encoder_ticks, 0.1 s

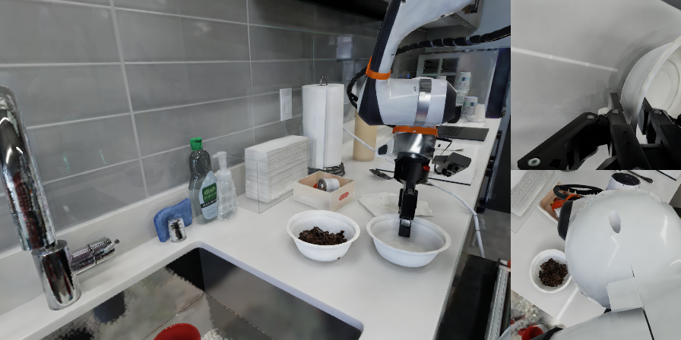R joints 4 14 -46 -149 30 131 -88, 255 -196 24, -13 41 -90, -27 86 43, 16. Camera 100 450 385, 65 -69 -32, -74 -67 -5
2093,2206,1526,354,2394,3537,1052,16

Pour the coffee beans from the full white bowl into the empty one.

2110,2120,1469,373,2279,3474,1131,45
